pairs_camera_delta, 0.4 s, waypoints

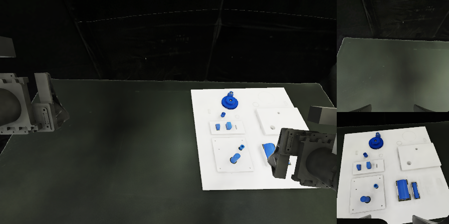R 276 119 390, 9 -15 99, 99 9 -8, 72. L -260 11 365, 1 -25 97, 100 -2 -2, 73. Camera 539, -2 -56 -83

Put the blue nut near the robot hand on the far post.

done
